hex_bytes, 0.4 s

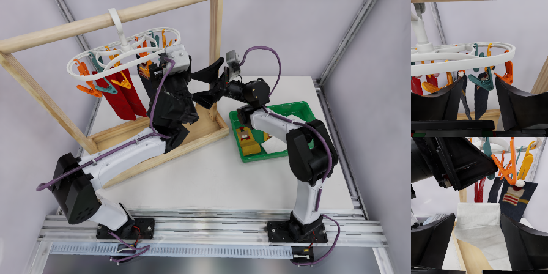R -47 504 492, -92 -39 4, 4 0 100, 81. L -121 424 503, -34 -28 90, 93 2 36, 56. Camera 864, -1 86 52, 100 1 0

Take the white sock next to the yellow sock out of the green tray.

7538229508D88A685C20A81482F80B8077F88058C2
